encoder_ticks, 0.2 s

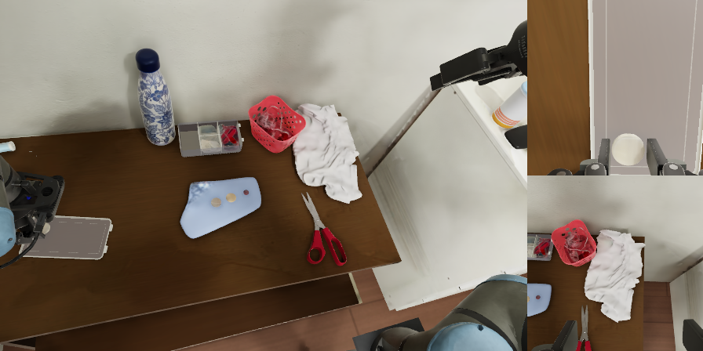R joints -72 -55 -111 -78 83 15, 378 -402 432, 47 1 -88, 2 -100 0, 87. L joints -75 -103 -130 -35 91 118, 457 332 16, 0 0 -100, -97 24 -1, 34. Camera 89 38 749, 47 -26 -84, -26 -96 15
1228,1419,789,1157,2995,2220,87,1190,871,569,1648,3079,3395,34

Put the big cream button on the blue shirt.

1228,1419,789,1157,2995,2220,87,1190,871,569,1648,3079,3395,0
